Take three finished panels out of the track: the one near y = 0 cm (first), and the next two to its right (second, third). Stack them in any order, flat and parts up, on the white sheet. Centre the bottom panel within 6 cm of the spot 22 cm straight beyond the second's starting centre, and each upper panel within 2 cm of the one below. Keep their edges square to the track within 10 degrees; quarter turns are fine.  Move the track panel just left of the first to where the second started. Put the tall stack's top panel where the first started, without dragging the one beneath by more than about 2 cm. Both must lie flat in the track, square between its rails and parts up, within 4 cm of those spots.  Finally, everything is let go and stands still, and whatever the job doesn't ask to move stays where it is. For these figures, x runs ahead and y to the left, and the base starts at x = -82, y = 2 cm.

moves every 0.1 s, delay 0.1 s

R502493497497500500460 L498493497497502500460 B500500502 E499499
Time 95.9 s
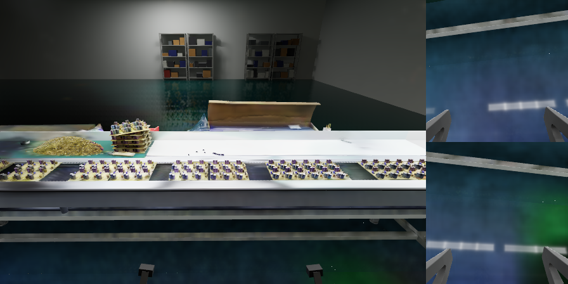C524 R588689366504561579599488504089e584658215 L449688364492561579599514498090e456658213 E500524

R504484496495501501460 L496485495495504501460
R506471493492501502461 L493472492491506501462
R509463490490501502482 L489464489488508502483
R512464484490501501500 L488460489491510502500
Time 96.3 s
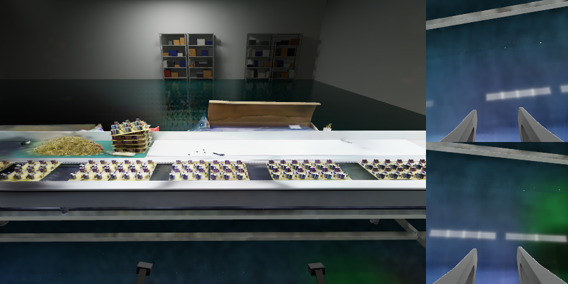C524 R588686362503570571600491504038e587657215 L448684360497570572599513491038e449656213 E500524

R510469497494501499500e617459518 L491470496493506503500e378447522
R512469491488501500500e640441529 L490470488487507503500e347416536
R513460484483501500500e650427541 L485461482482510504500e330389551
R515451479479502500500e652418551 L479454477477512505500e320366563
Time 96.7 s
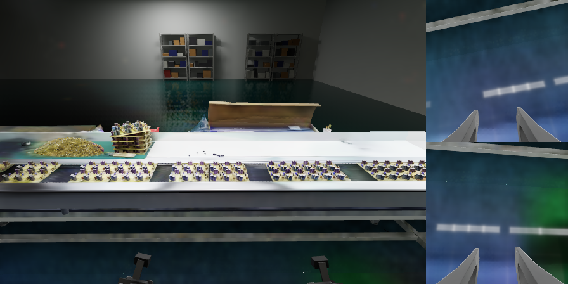C524 R588679361502573568600494504036e603654218 L449677361503572570598511485037e430651217 E500524

R514444474474502500500e652406561 L474444473473514506500e317340575
R512438468470502500500e651382567 L468438466468516507500e322311580
R514446467471501499500e650366571 L463447463469513508500e338316573
R519456466473502498500e636372564 L455456462470510508500e354325564
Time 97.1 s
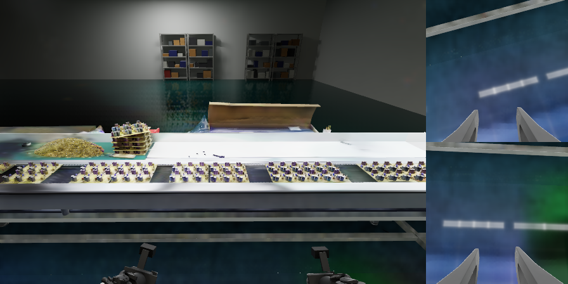C524 R582670364499576565600498504036e617645227 L450668366511574567596508474037e406641229 E500524

R526470465474503496500e621382556 L446468461472506509500e369338554
R530481464476504495500e607390548 L442479459474503509500e385350544
R532486466478505495500e592398541 L439485461476501509500e400361535
R535489469481505494500e579407534 L437487464479498509500e414373527
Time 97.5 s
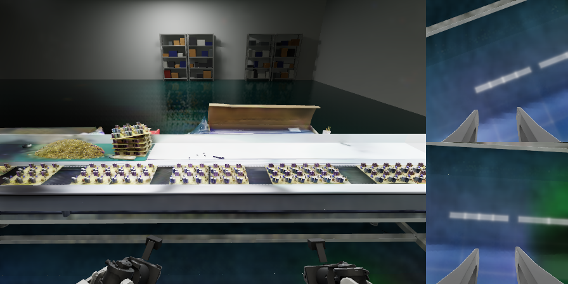C524 R578665362495581559600500507036e634633237 L454664365517579559593507465037e390626239 E500524

R531475471479506495500e583374553 L435473465477500509500e424375526
R530474477483506495500e569386547 L438474471480499508500e437389520
R525462478481507497500e567361560 L442461472478502508500e443378525
R519452476477508498500e560338571 L447450473476505507500e448356534
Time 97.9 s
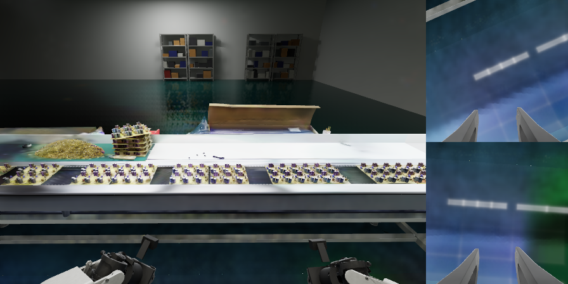C524 R580664359497586551600499508036e647619245 L450662361516585551592506461037e378611245 E500524

R522456476478508498500e553348563 L451454476479504506500e455369529
R522446474474510498500e548330570 L452443473475506506500e459344537
R527450474475511498500e544339561 L450447474476504506500e462353530
R535453474477512497500e542348552 L448449475477503505500e465362525
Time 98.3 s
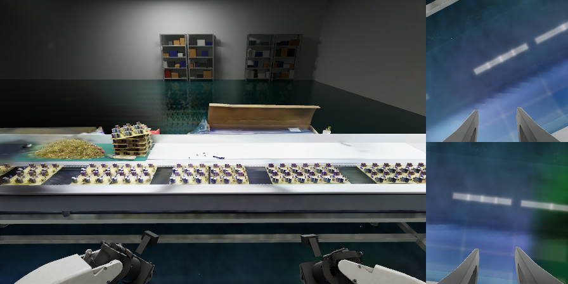C524 R573660359493588547599501512036e651608255 L450658360516588544589506455037e373598252 E500524

R540456475478513496500e539357544 L445452476479501505500e467370519
R543459475479514496500e537366537 L444455476480499505500e469379513
R546462476481514496500e534376530 L443458477481498505500e471388509
R548465478482514496500e531385524 L443461478483497504500e473396504
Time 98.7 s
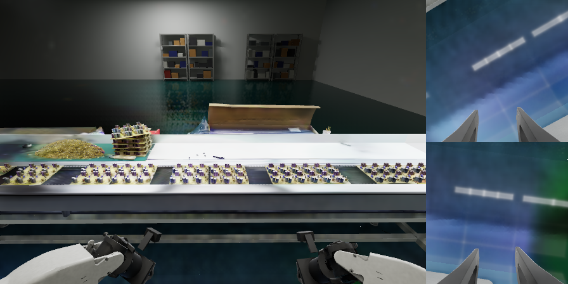C524 R570657358492590542599502514036e654599262 L451655359516590539587505451037e371590257 E500524

R540454478482514496500e527373530 L443448478483498504500e474382505
R540456480484514497500e524383525 L445450479484497503500e476391502
R538459482485514497500e522393520 L447453480485497503500e478400499
R530449482485514497500e518390520 L449442480487496501500e478397492
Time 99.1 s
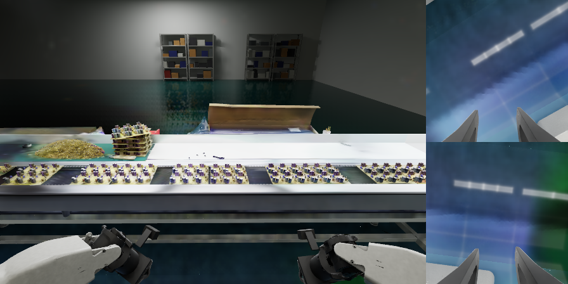C524 R571654356494593537599502513036e656589267 L449652358516592535586505449037e369580260 E500524

R538465485488513497500e517408512 L451460483488496502500e483413495
R528455486488512497500e512405515 L452449484487496502500e483409492
R517451489490512497500e507408517 L455442485491496501500e484411488
R514458490492510498500e503416517 L459450486490496501500e488417491
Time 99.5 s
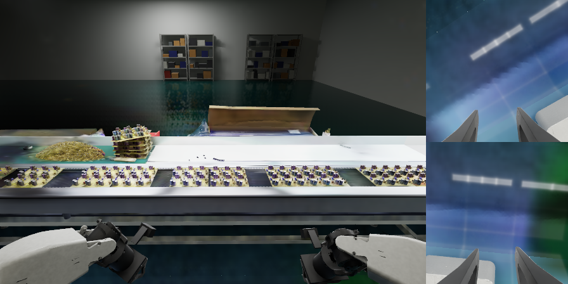C524 R570652352496595532600501510036e655579268 L443649354515594530585503448037e364572259 E500524

R502454493494509498500e499421519 L462443489492496501500e488421488
R491454496497506499500e495429521 L467441491495496500500e489427486
R490464498497505499500e492442521 L472453493494497501500e492438491
R479463501498503499500e489450522 L477452495496498501500e493445490
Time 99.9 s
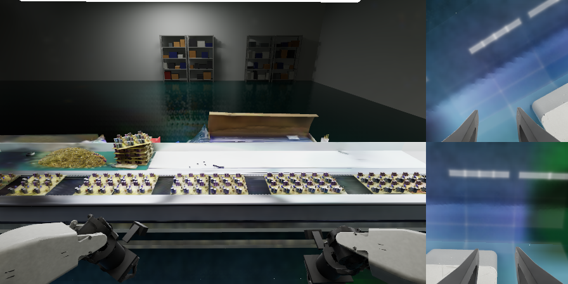C524 R572651347499596526600501501036e655569269 L438645351514596526586501448037e363563258 E500524

R472459505503499501500 L484450499499498500500e494451491
R480466506501500500500 L490461502499499501500
R482472501501499500500 L496462503
R489481499498501498500 L499477498
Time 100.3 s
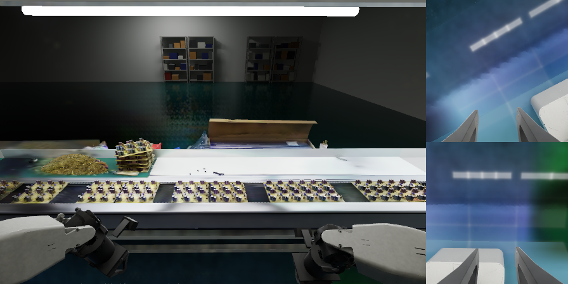C524 R565653354498596528600502502036e653568283 L433643356513596526588501452037e363560259 E500524

R483475501500499500500 L498473498497501501500
R487478503499501499500 L498480499
R482474502501500500500 L496471501
R487480501499501499500 L496479501
